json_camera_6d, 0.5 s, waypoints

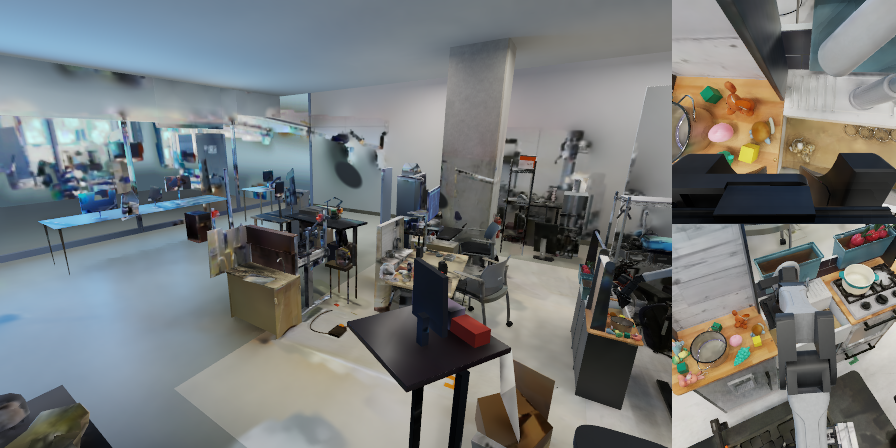R 2215 635 2492, -47 83 30, 45 -7 89, 50. Camera 1475, 0 -97 -25
{"arm": {"position": [2.215, 0.635, 2.492], "rotation": [-0.756, -0.558, 0.343, 0.454, -0.067, 0.889], "gripper": 0.050}}

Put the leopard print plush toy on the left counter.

{"arm": {"position": [2.252, 0.683, 2.543], "rotation": [-0.770, -0.542, 0.337, 0.427, -0.045, 0.903], "gripper": 0.050}}
